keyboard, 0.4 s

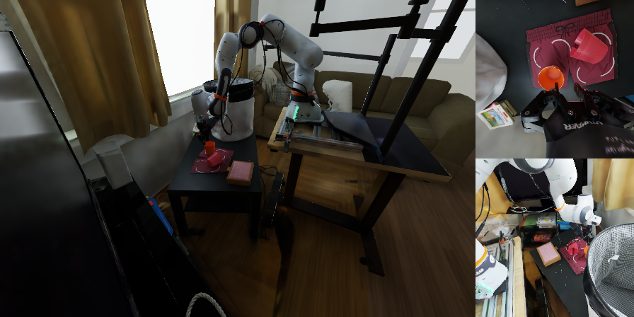R -222 611 1136, 5 99 11, -35 12 -93, 45. Camera 744, 0 55 83, 100 0 0

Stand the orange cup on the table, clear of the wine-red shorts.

> d1 f26 w2
